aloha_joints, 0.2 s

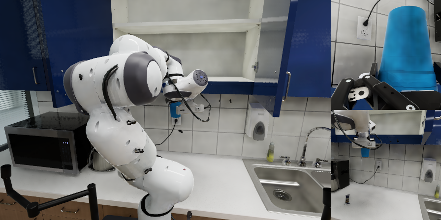R joints -21 -38 10 -148 76 145 -91, 513 -19 534, 81 35 -48, -42 91 -4, 82. Camera -499 -114 759, 96 15 -26, 15 -99 0
[-0.361, -0.663, 0.173, -2.590, 1.331, 2.523, -1.585, 0.94]

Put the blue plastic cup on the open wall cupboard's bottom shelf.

[-0.430, -0.766, 0.201, -2.476, 1.109, 2.441, -1.223, 0.94]
